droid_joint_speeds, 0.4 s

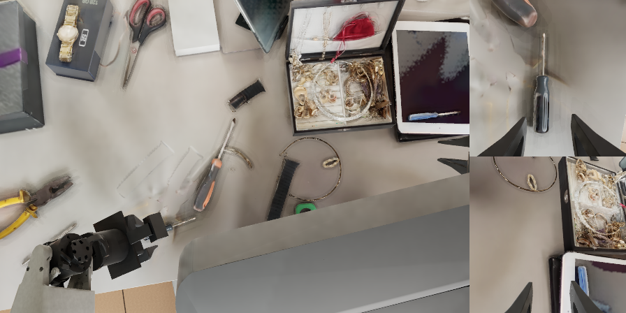R joints 41 -14 -34 122 17 21 78, 256 -356 108, 41 61 -67, 90 -19 38, 31. L joints -39 33 1 -127 -31 20 71, 233 212 46, 7 -48 -88, -99 -14 0, 39. Camera 161 60 992, 19 -5 -98, -23 -97 0

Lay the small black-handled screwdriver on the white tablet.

[0.00, 0.00, 0.00, 0.00, 0.00, 0.00, 0.00, 0.64, 0.04, -0.05, -0.11, 0.13, -0.06, -0.06, -0.09, 0.56]
